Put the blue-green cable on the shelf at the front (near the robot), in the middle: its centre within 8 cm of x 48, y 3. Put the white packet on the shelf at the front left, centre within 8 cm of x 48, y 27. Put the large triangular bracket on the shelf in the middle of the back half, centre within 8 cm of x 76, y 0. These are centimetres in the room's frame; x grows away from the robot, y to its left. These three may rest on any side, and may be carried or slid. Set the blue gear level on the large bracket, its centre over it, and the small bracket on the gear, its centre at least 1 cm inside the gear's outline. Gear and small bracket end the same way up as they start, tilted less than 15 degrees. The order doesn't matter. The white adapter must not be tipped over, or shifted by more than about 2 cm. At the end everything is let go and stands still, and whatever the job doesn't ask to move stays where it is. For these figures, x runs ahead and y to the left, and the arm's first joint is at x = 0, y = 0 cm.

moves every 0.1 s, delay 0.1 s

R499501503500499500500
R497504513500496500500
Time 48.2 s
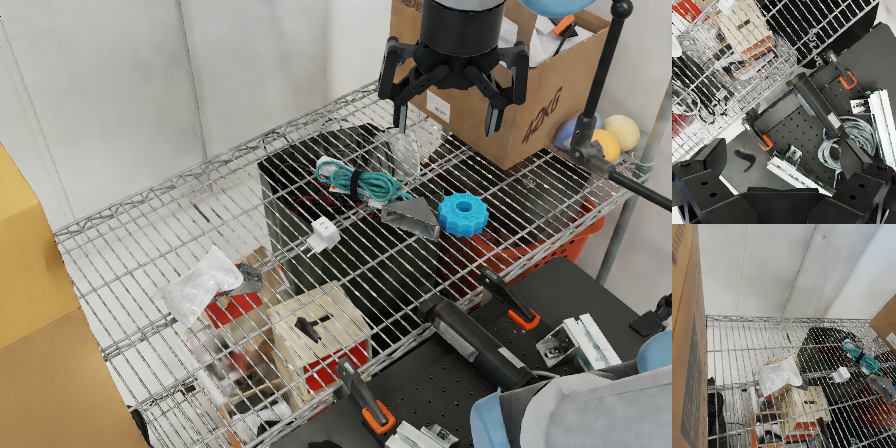C546 R531623406498600500600502495085

R493508527500490500500
R488515545500484500500
R484524563500478500500
R480535579500472500500
R477547593500467499500
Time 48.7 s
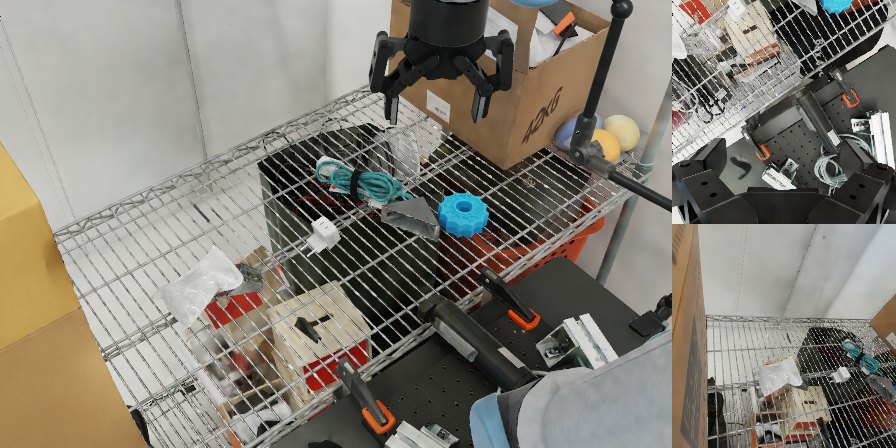C546 R529626416498600500600502507085

R474560603501462499500
R473574609501459499500
R479561585501468499500
R479572585500466500500
R480583584500465500500
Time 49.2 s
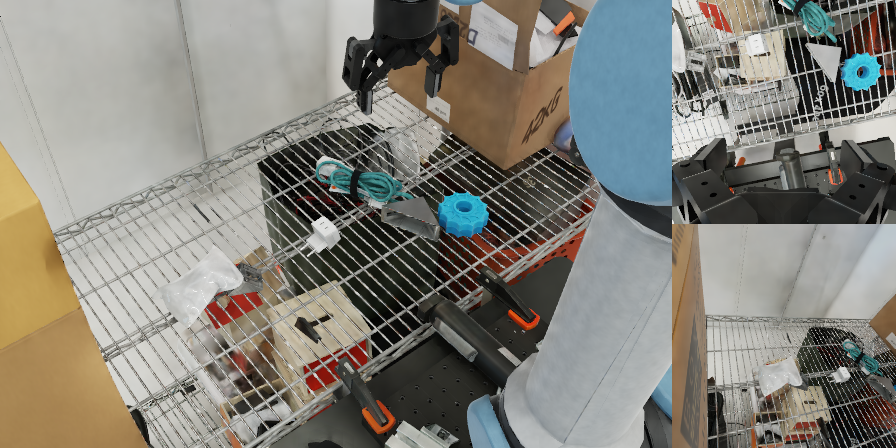C546 R522643445499600500591501542085

R479598587500461499500
R484581568500469499500
R485590565500468499500
R486595560500468499500
R487603557500467500500
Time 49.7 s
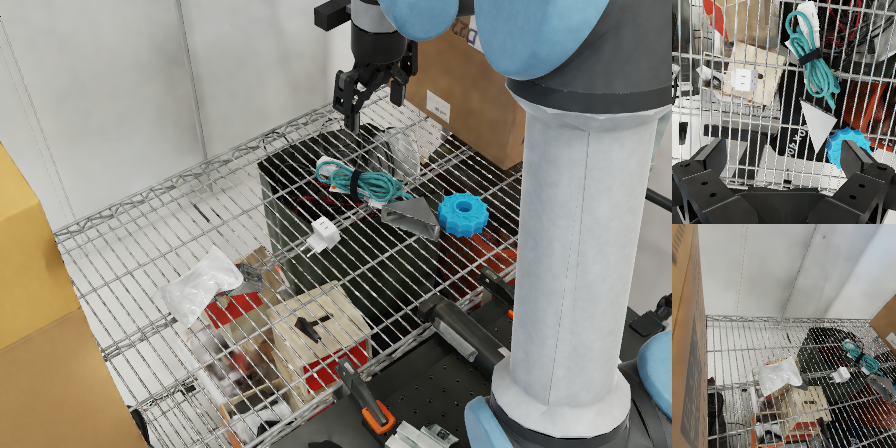C546 R516668468500600500570500571085

R489605552500467500500
R491599543500470500500
R494585533500475500500
R496564522499482500500
R498543513499488500500
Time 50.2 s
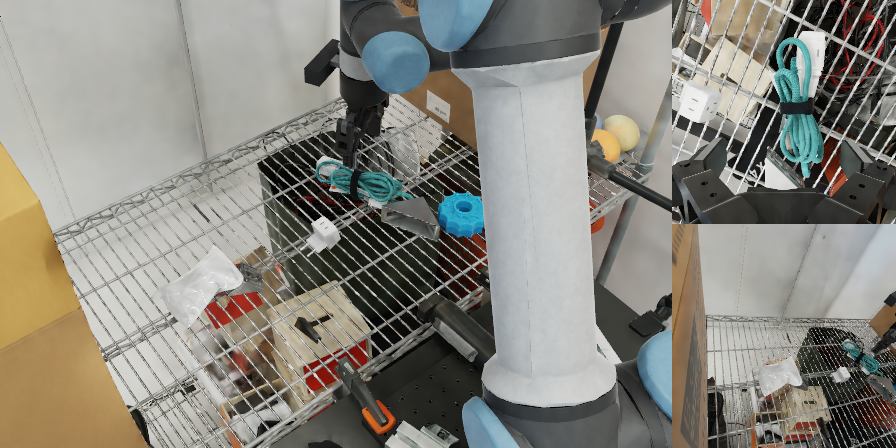C546 R513696483500600500544500590085

R499526507499493500500
R500514503500497500500
R500508501
R501504501
R501503500
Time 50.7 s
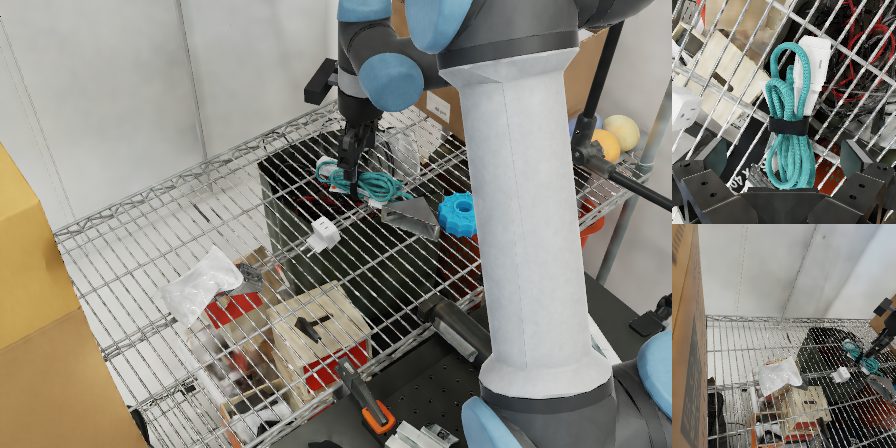C546 R512704486500600500537500593085

R501502499
hold
hold
hold
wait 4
R499502503500500500477
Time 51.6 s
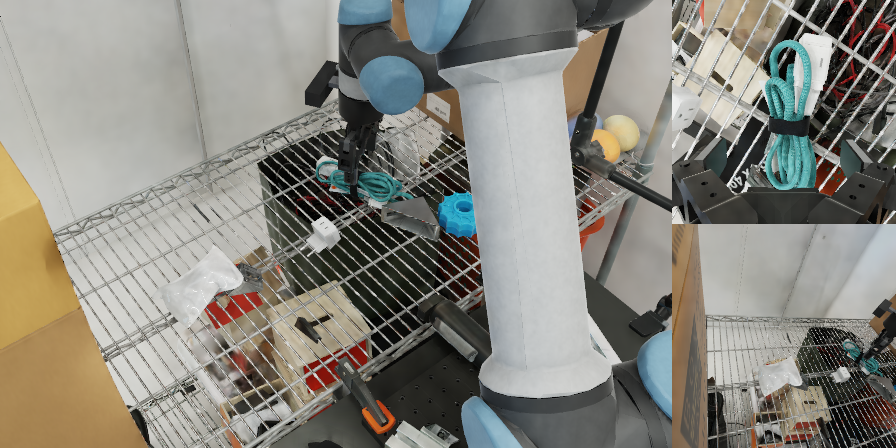C546 R513705486500600500537500593085

R498506507500499500477
R498510507500499500477
R498514507
R498518506500500500487
R499521504
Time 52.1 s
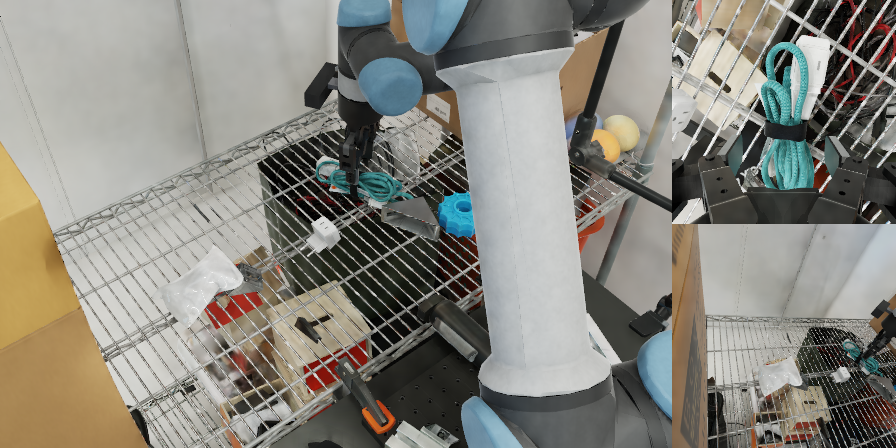C546 R512707487500600500537500593062

R499523503
R499524502
R499525502
R499522502
R499520501
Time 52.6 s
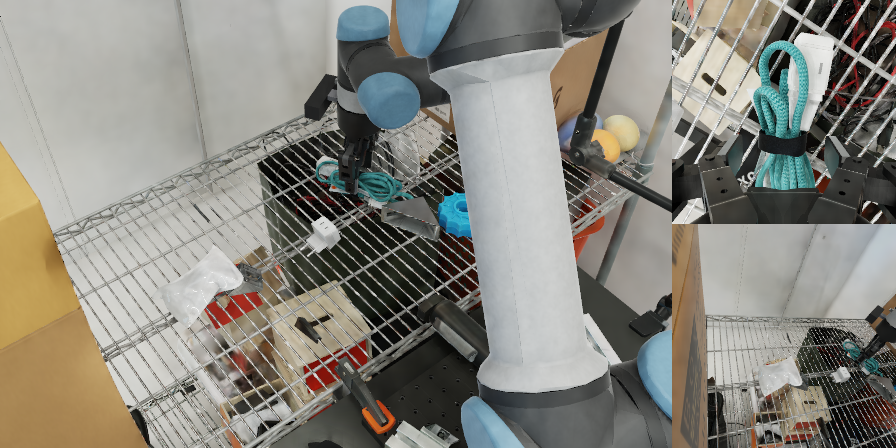C546 R512713488500600500537500593062

R500517501
R500513501
R500511501
R500508500500499500460
R500505500500499500460
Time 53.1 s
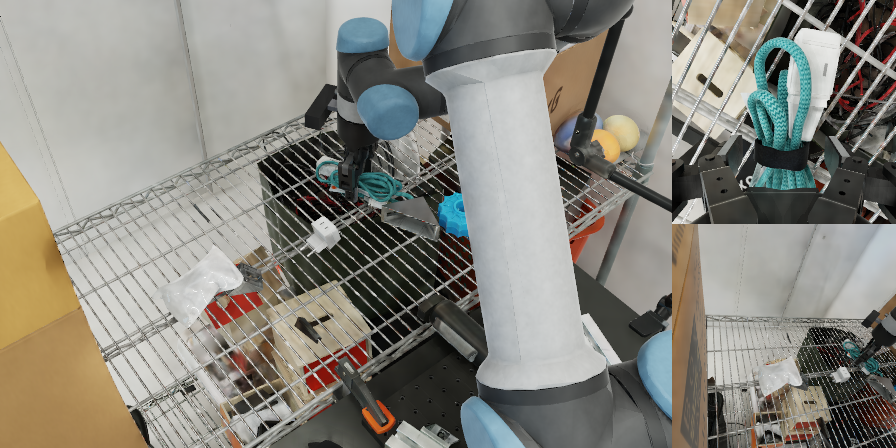C546 R512718488500600500537500593062

R500503500500499500460
R500502500
R500502500500500500460
R500502500500500500463
R500502500500500500468
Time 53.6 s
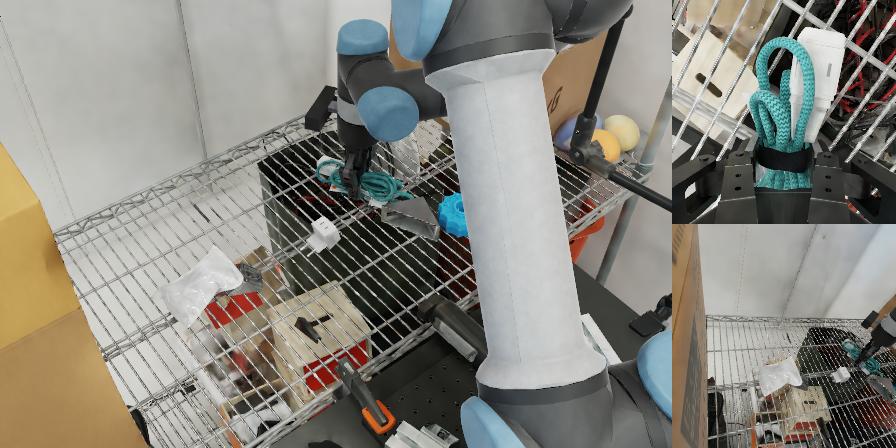C546 R512718488500600500537500593032

R500502500500500500468
R500502500500500500468
R500502500
R500502500
R500502500
R500502500
R500497500
R500493500
R500482499
R499473498
R498466493
R497462487
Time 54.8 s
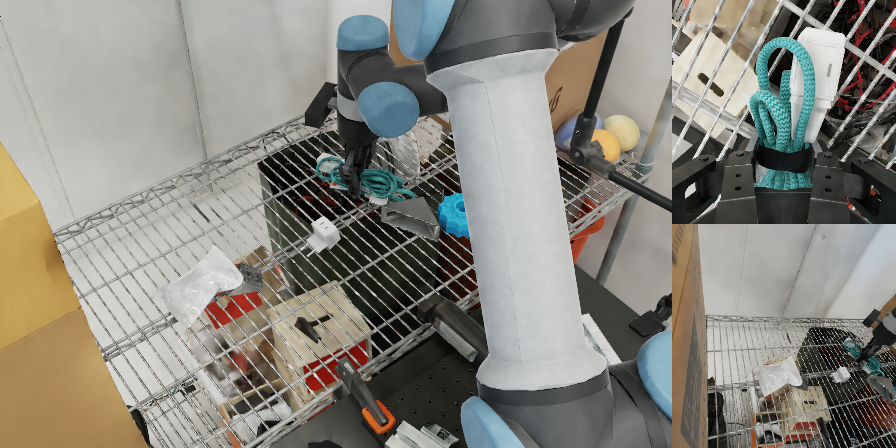C546 R512716488500600500537500593032

R497467485
R496473485
R497481489
R497488493
R498492496
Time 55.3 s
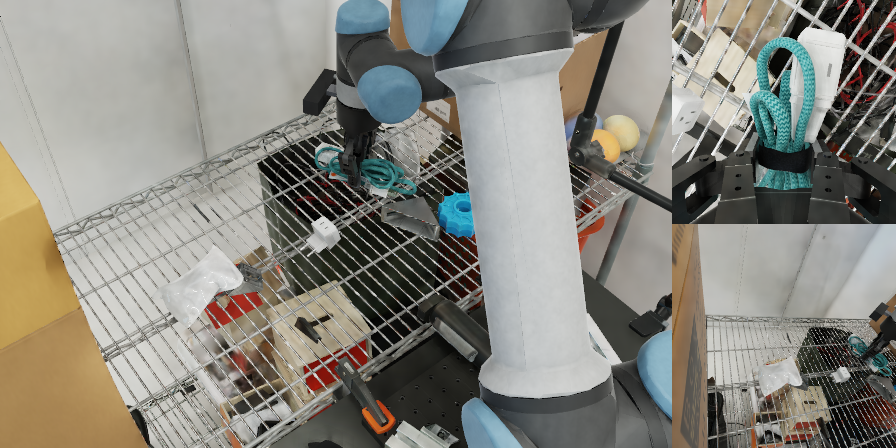C546 R512708484500600500537500593032

R498495498
R498496499
R498496499
R498497499
R499497500
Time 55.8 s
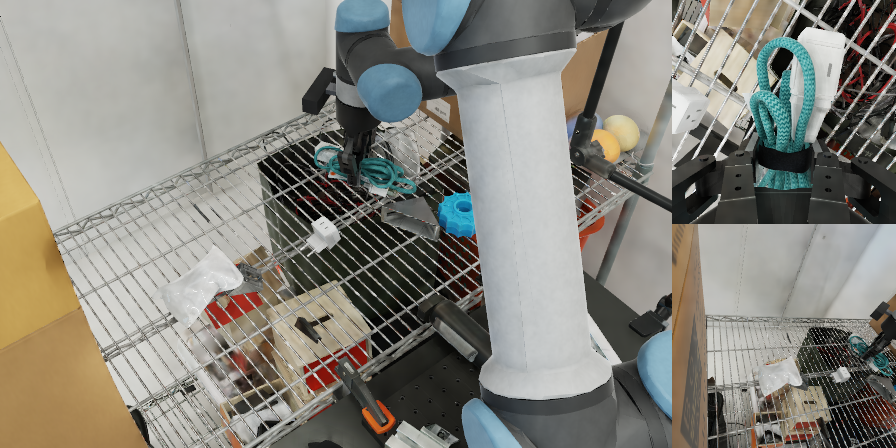C546 R511707483500600500537500593032

R499498500
hold
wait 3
R496501489
R487500460
R478500420
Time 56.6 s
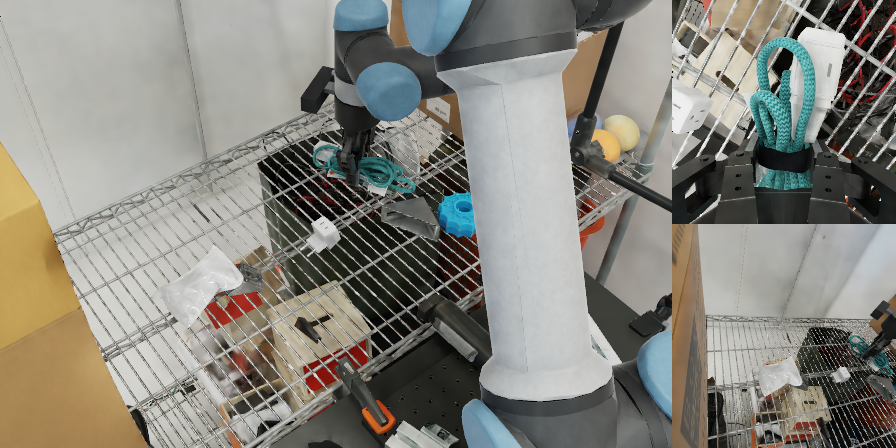C546 R511706482500600500537500593032

R472500380
R477500395
R481500379
R488501380
R493501394
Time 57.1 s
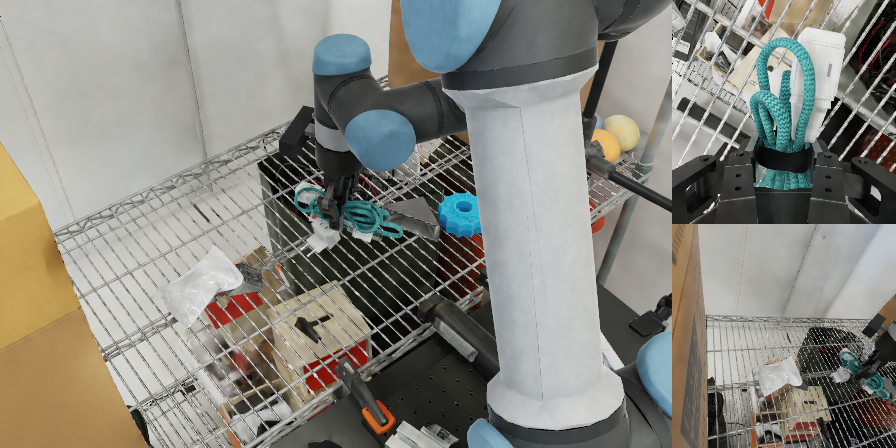C546 R504706453500600500537500593032

R497501422
R500501451
R501500474
R501500488
R500500495
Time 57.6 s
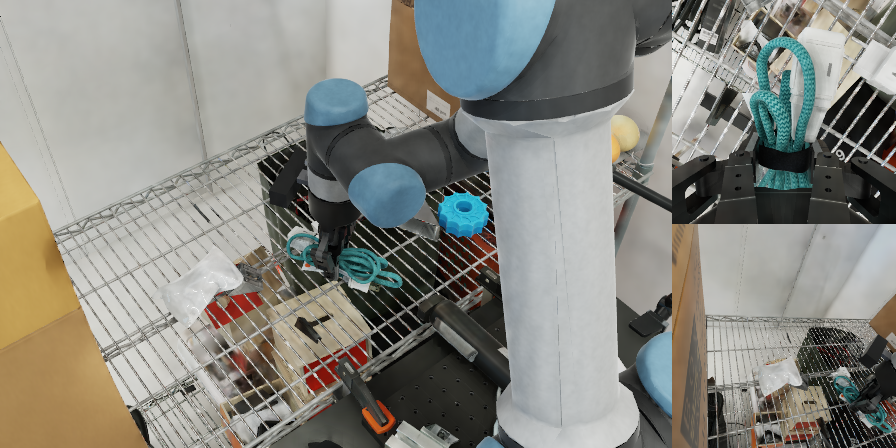C546 R502706431500600500537500593032

R500500498
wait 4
R500506500
R500513500
R500518500
R500523500
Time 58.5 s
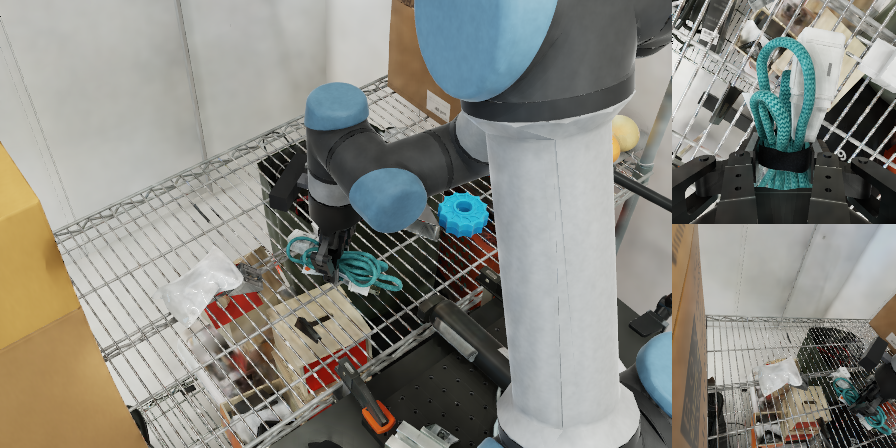C546 R502707431500600501537500593032

R500525500
R500524499
R501524499
R501523499
R501521499
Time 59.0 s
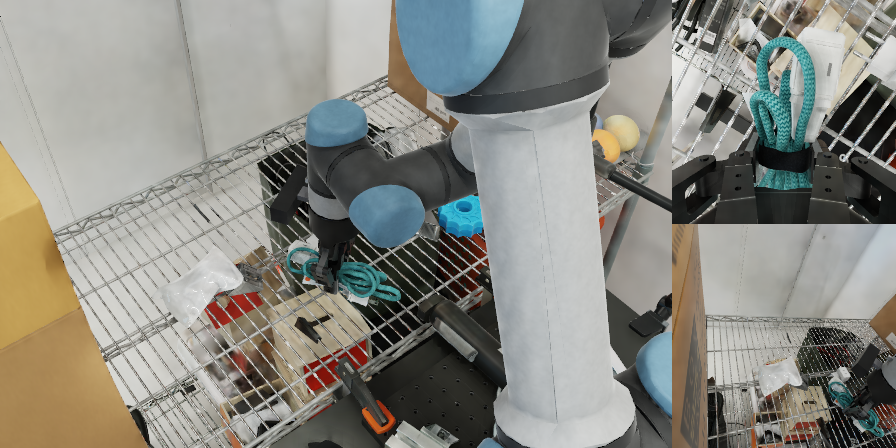C546 R502713431500600501537500593032

R501518499
R501515499
R501512499
R501509499499500499528
R501506499499500499528
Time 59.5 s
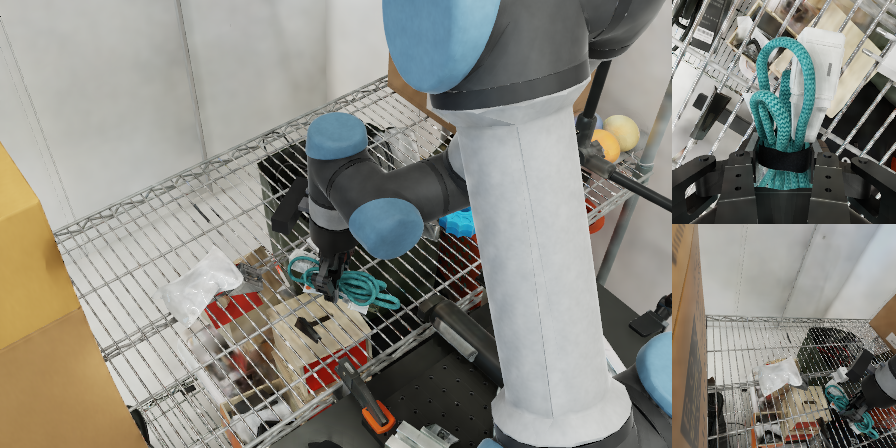C546 R502718431500600501537500593032

R501504499499500499528
R500503500499500500528
R500503500499500500526
R500502500499500500511
hold
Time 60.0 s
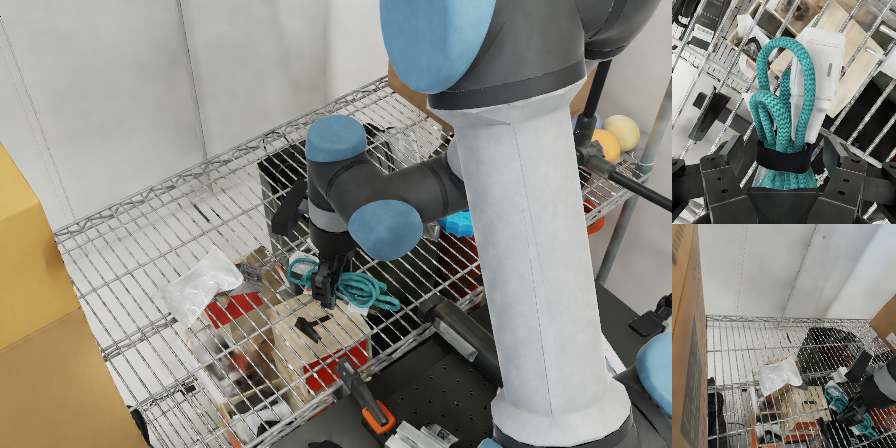C546 R502719431500600500536500593060

hold
hold
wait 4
R500495500
R500491500
R500481500
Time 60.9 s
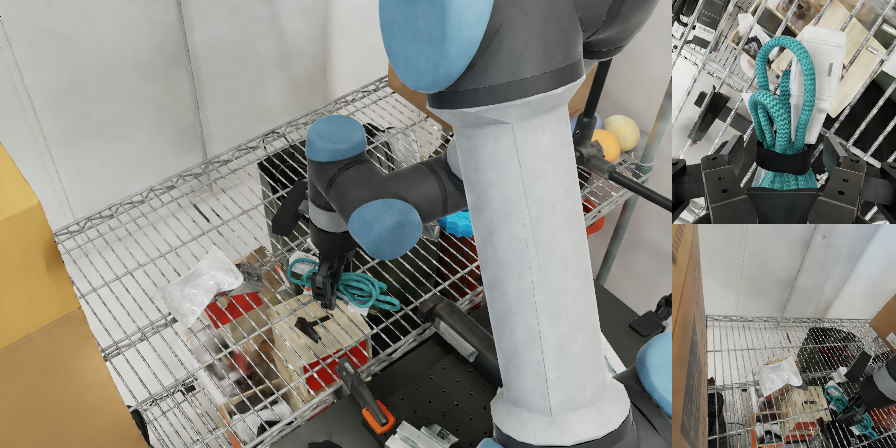C546 R502719431500600499537501593060

R500471500
R500462501501501500525
R501455501501502500525
R504454506501503500525
R508456511501504500525
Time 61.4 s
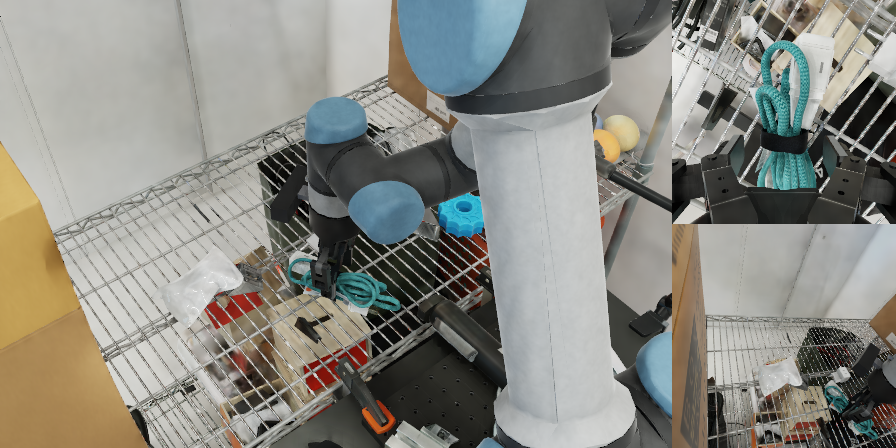C546 R502711430500600499537500593065

R509465512500504500516
R509473512500503500500
R507483509
R504489506
R502493504
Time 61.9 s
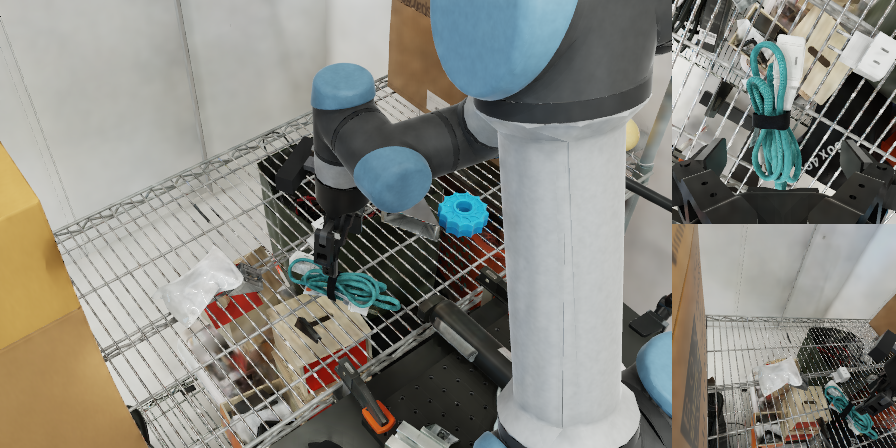C546 R505701433500600499540501592085

R501496502
R500497501
R500498501
R499498501
hold
